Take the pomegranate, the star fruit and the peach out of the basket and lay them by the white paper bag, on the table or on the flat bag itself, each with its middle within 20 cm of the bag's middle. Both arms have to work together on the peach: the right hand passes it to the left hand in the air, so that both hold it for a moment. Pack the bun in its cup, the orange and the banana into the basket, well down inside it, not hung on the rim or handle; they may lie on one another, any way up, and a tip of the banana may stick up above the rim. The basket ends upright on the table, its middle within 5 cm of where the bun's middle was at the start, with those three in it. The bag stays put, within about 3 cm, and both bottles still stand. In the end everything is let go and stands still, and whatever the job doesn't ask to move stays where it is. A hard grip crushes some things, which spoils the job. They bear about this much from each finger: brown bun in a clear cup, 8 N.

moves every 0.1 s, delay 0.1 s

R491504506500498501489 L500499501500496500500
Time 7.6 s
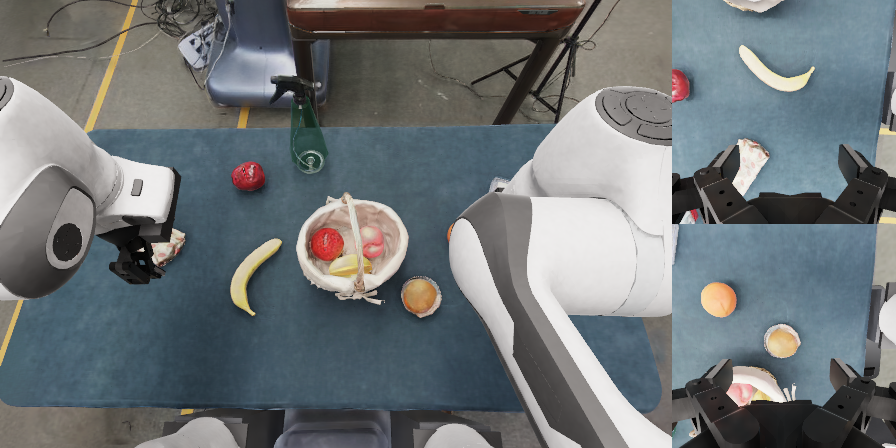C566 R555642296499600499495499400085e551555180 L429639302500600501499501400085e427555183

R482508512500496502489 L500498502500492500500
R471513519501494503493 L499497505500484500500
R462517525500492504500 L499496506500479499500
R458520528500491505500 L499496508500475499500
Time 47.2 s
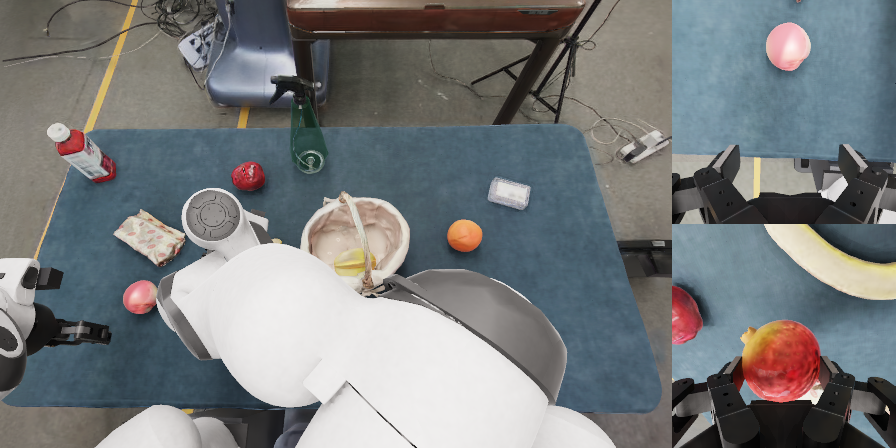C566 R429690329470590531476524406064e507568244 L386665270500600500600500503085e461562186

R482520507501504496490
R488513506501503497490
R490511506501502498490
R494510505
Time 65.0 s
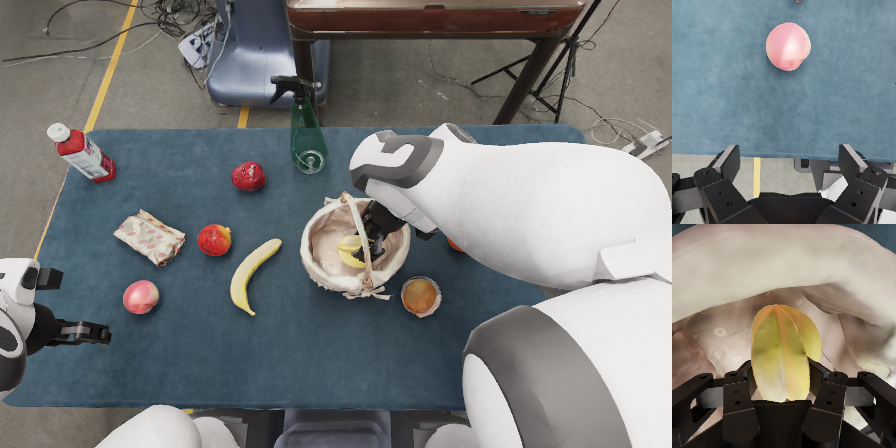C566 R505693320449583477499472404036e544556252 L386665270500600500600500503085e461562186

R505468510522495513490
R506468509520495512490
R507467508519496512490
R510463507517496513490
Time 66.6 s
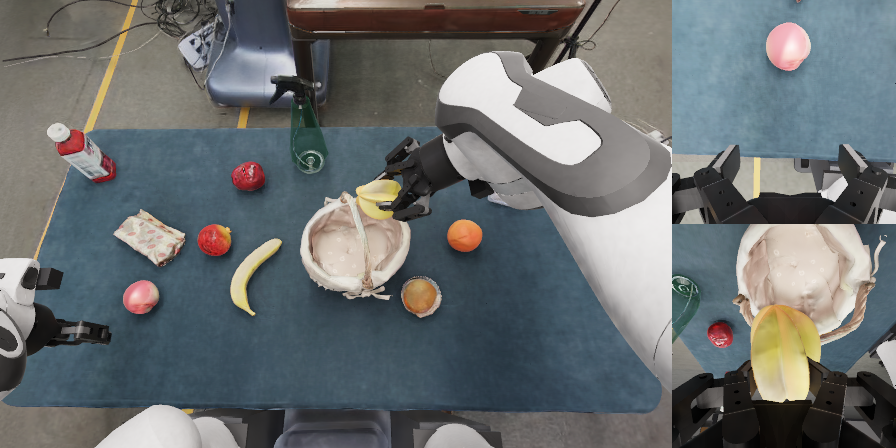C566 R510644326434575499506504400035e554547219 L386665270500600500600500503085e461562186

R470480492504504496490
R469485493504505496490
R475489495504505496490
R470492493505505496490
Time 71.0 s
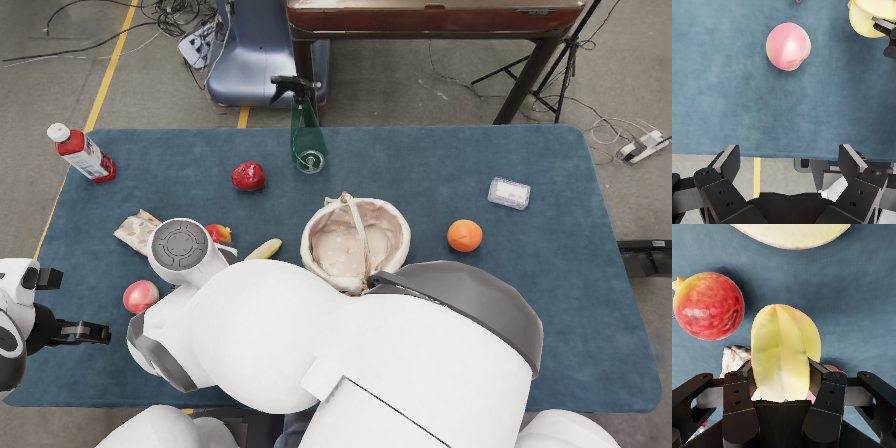C566 R413692308462591518486514402035e508568246 L386665270500600500600500503085e461562186

R475513513504504502490
R479506512503503503490
R482504512503503503490
R485501512503503503490
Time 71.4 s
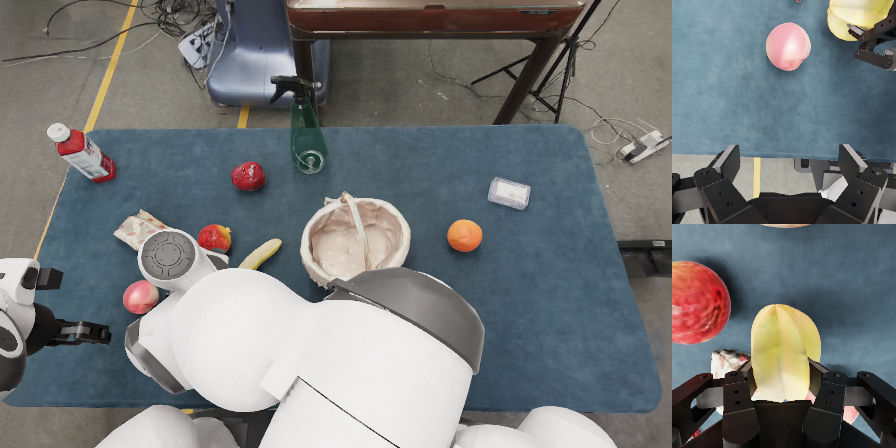C566 R409698309464591519485515402035e502573246 L386665270500600500600500503085e461562186

R487498512503503503490
R488498510503502504490
R489497509503502504490
R490496509503502504490
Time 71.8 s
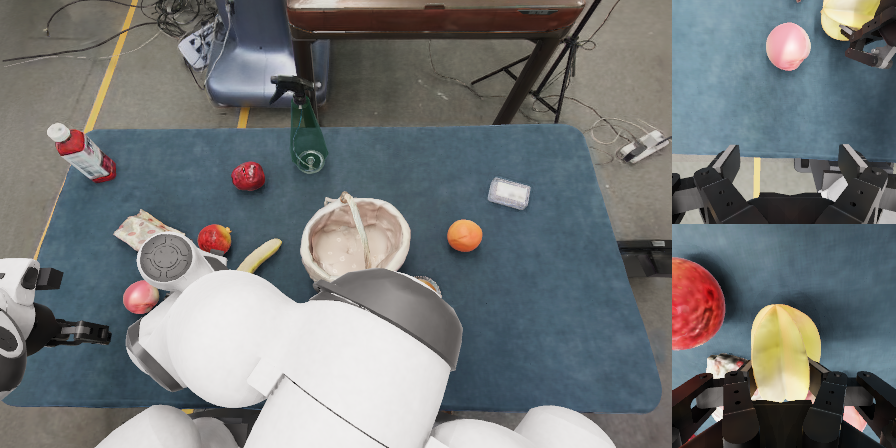C566 R408702309465592520484515402035e499576247 L386665270500600500600500503085e461562186

R490496509503502504490
R490496509503502504490
R491497508503502504490
R492497508502502504490
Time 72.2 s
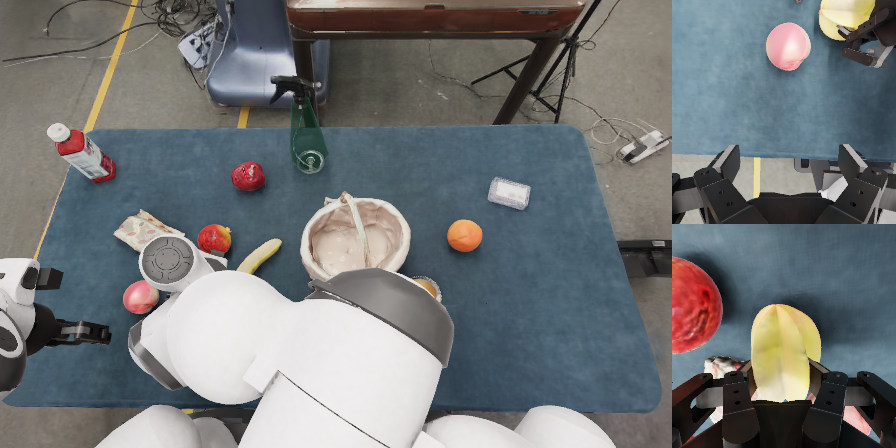C566 R407704310465591520484516403035e498577247 L386665270500600500600500503085e461562186

R492497507502502504490
R493497507502502504540
R493497507502502504540
R493497507502502503540
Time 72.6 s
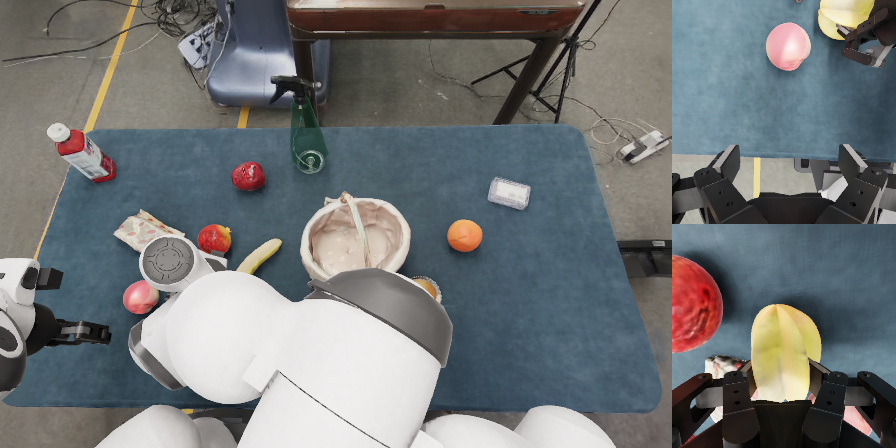C566 R407704310465591521484516403039e498577247 L386665270500600500600500503085e461562186

R493496507502502503540
R493493506501501503534
R494491505501501503525
R497492503501500502517
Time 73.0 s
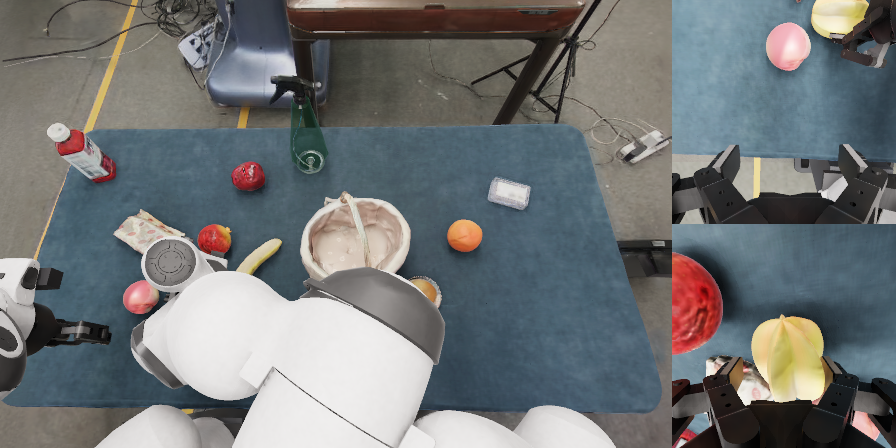C566 R405704312463590523482517403076e497579248 L386665270500600500600500503085e461562186

R499495501500500501509
R501497499
R502498499
R502499499
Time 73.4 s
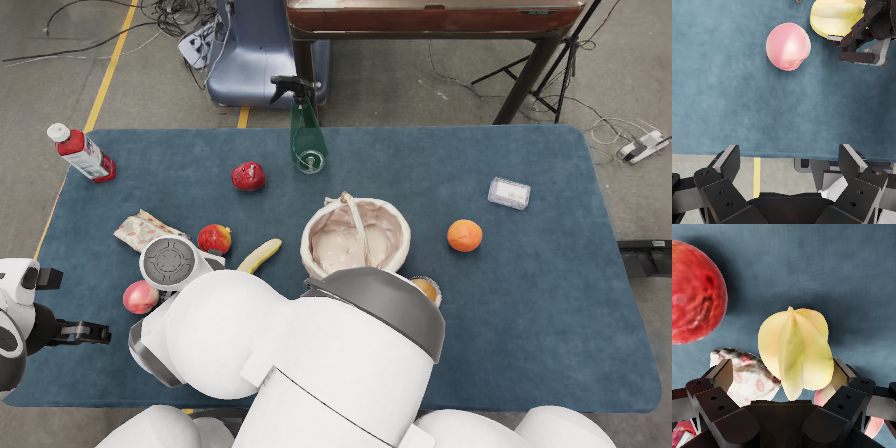C566 R405703312462590523482517403085e497579248 L386665270500600500600500503085e461562186

R502499498
R502498498
R502498498
R502498498
R502498498
R502499498
R503499498
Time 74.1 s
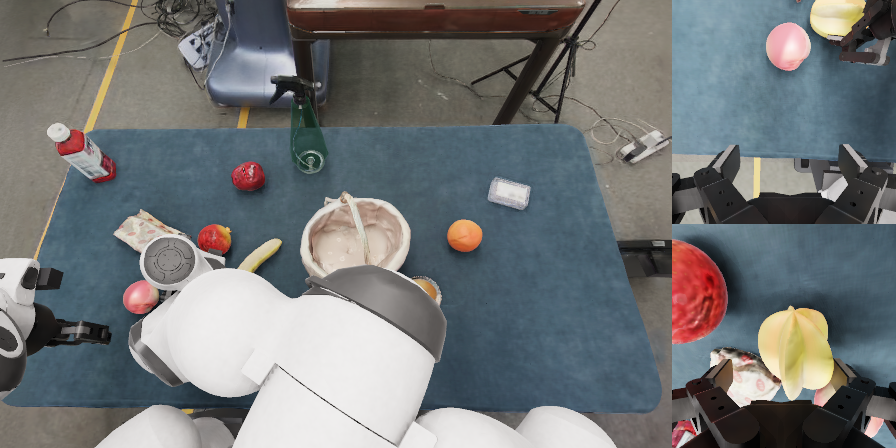C566 R405703312462590523482517403085e498578248 L386665270500600500600500503085e461562186

R503500498
R503500498
R503500498
R502500499
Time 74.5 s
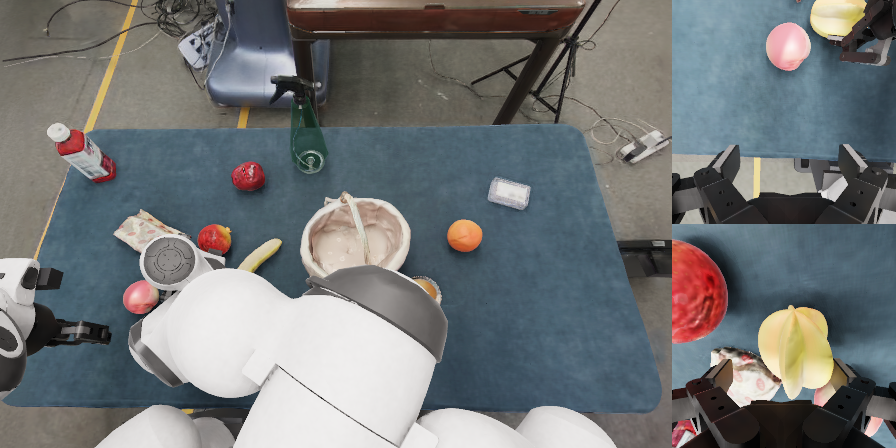C566 R405703312462590523482517403085e498578248 L386665270500600500600500503085e461562186

hold
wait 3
R505490497
R509479495
R520461495499503500500
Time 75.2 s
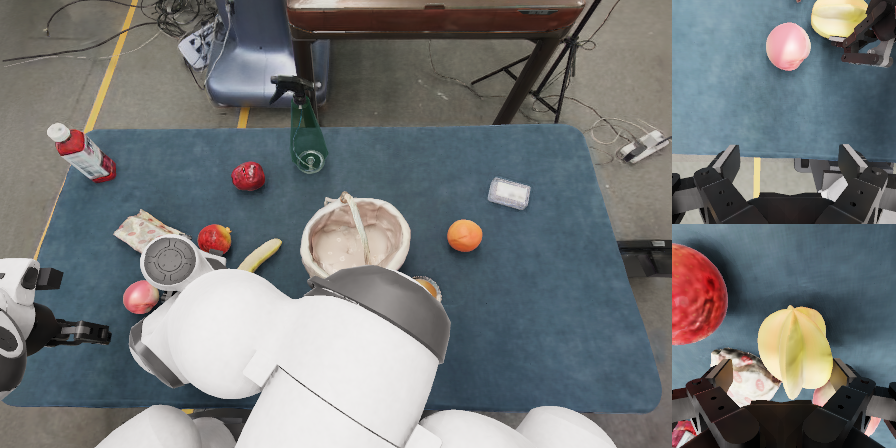C566 R406701311462590523482517403085e500576247 L386665270500600500600500503085e461562186

R529447496497506499500
R538447497495511499500
R543451495493514499500
R547462491493516500500
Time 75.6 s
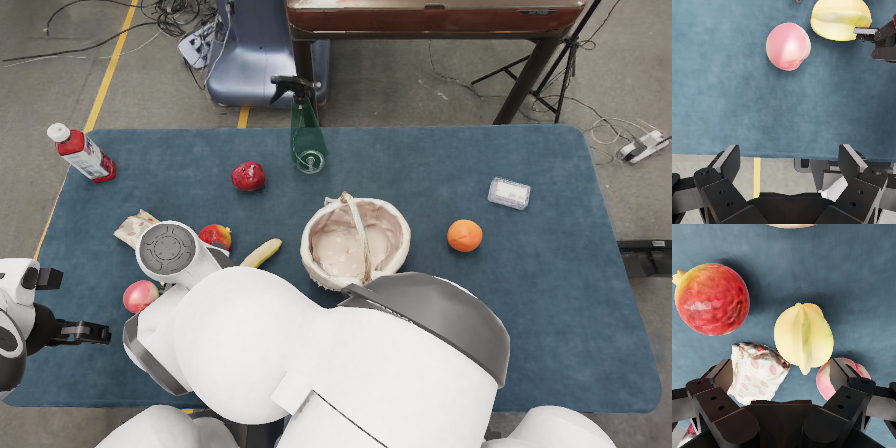C566 R412689312464591522477514404085e506568243 L386665270500600500600500503085e461562186

R548471488492517500500
R534483489494512500500
R533486488494512500500
R534487489494514500500
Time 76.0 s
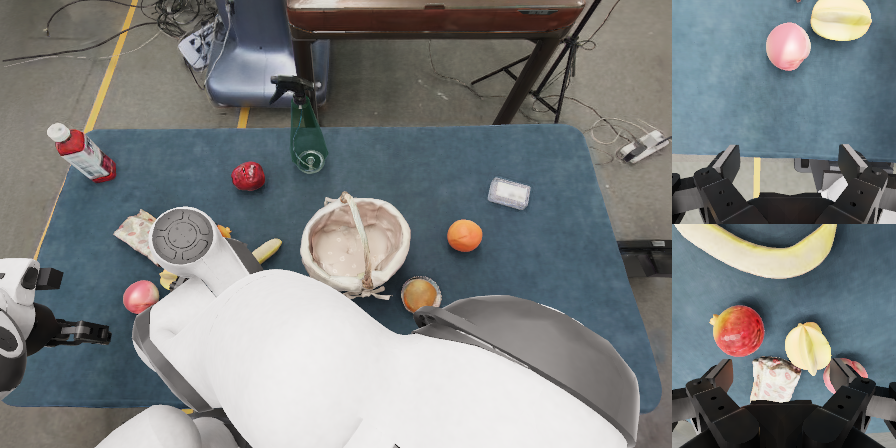C566 R426680310468592521463508408085e517559237 L386665270500600500600500503085e461562186

R540486487493516500500
R543485486493516500500
R545484484493516501500
R545484482493515501500
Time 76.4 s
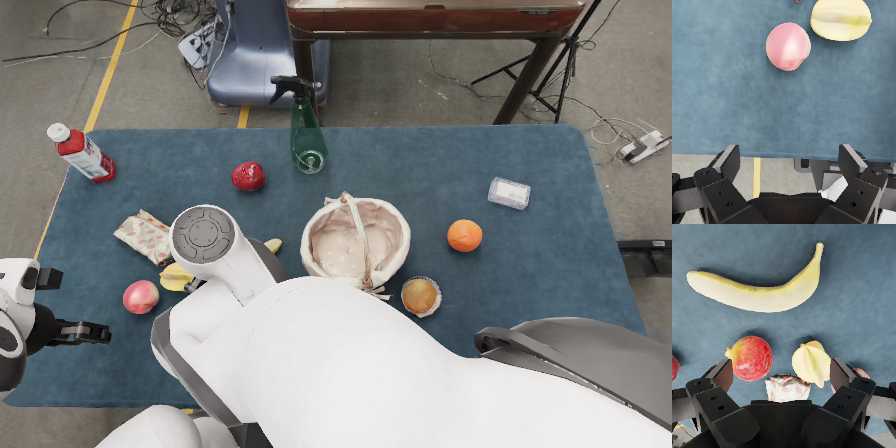C566 R438677306472594519449502414085e525554233 L386665270500600500600500503085e461562186

R546485480493515501500
R545486479494515501500
R545487478494515501500
R544488478494515501500
